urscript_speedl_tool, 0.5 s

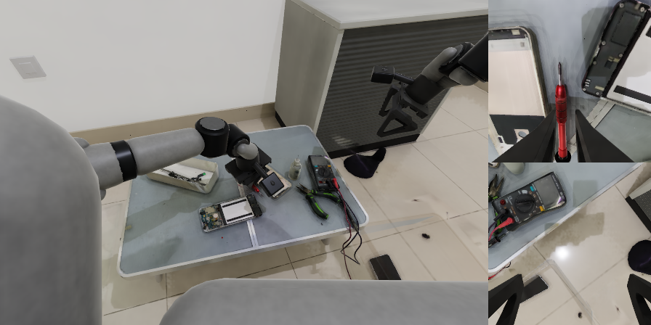R 349 367 493, -35 92 16, 40 -1 92, 89. L 18 518 420, 11 99 8, -79 13 -59, 17. Base. Camera 543, 0 72 69, 100 0 0

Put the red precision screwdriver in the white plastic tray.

speedl(in_tool([0.000, 0.000, 0.000, 0.00, 0.00, 0.00]), a=5) # right
rq_move(3) # right
speedl(in_tool([0.000, -0.002, 0.014, 0.00, 0.00, 0.00]), a=5) # left
rq_move(205) # left
set_base([0.000, 0.000, 0.000])
